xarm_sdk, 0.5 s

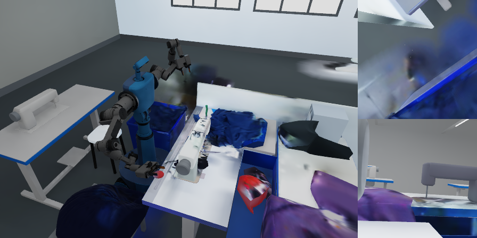R 402 -544 138, 91 -17 38, -22 -97 10, 68. L 230 488 359, 32 -4 -95, -62 -76 -19, 68. Camera 870 -1473 1241, -28 78 -56, 94 34 0
right.set_servo_cartesian([402.2, -543.6, 137.9, 14.8, -66.9, 153.6])
right.set_gripper_position(850)
left.set_servo_cartesian([230.3, 488.2, 359.3, -168.8, -15.6, -42.5])
left.set_gripper_position(850)

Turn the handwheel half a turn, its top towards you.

right.set_servo_cartesian([405.7, -521.6, 146.2, 2.7, -67.7, 166.8])
left.set_servo_cartesian([230.3, 488.2, 359.2, -168.9, -15.6, -42.4])
